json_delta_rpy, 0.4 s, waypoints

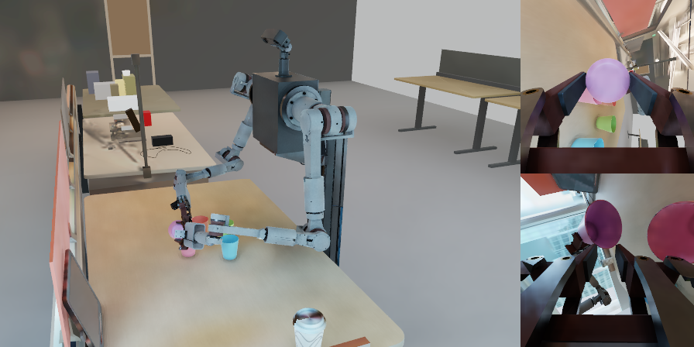R 483 40 165, 16 95 -27, -31 -21 -93, 27. L 532 135 170, 19 -93 -31, -21 -35 91, 58. Base. Head 0 50. Camera 807 1665 956, -34 -87 -34, -93 37 0

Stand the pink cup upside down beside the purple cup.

{"right": {"position": {"x": -14.9, "y": -16.5, "z": -20.8}, "rotation": {"roll": -21.0, "pitch": 6.8, "yaw": -10.4}, "grip": 0.36}, "left": {"position": {"x": 22.8, "y": -9.7, "z": -23.8}, "rotation": {"roll": 20.1, "pitch": -6.7, "yaw": -8.6}, "grip": 0.21}, "head": {"pan": 0.0, "tilt": -0.1}}
